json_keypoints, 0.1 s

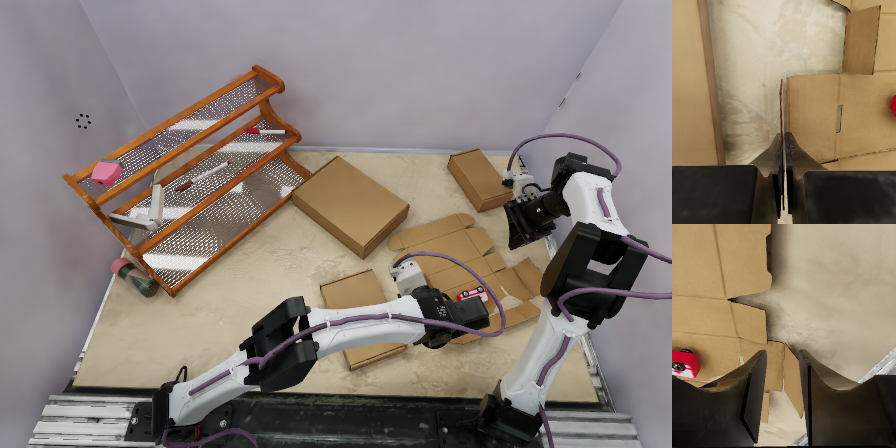R 409 -435 70, 20 23 -95, 40 -91 -14, 29. L 219 -184 36, 60 1 -80, 35 -90 25, 1. Camera -89 -3 856, 56 1 -83, 3 -100 0
{"right": {"points": [385.0, -462.8, 183.9, 399.3, -412.6, 73.1, 418.7, -456.7, 66.3]}, "left": {"points": [147.8, -185.2, 132.2, 223.1, -193.2, 38.5, 215.8, -174.6, 33.3]}}

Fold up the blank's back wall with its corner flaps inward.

{"right": {"points": [384.4, -458.5, 171.2, 384.0, -385.7, 72.6, 401.6, -428.5, 53.6]}, "left": {"points": [147.6, -179.2, 130.2, 217.8, -183.6, 32.5, 210.5, -165.4, 28.4]}}
